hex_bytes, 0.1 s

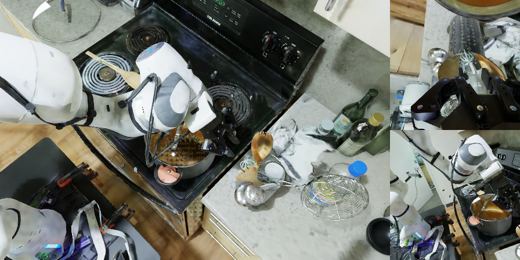R 104 724 316, 56 78 -27, 43 0 90, 37. Camera 936, 0 89 45, 100 -1 0

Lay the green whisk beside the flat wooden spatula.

80580688580080080093F
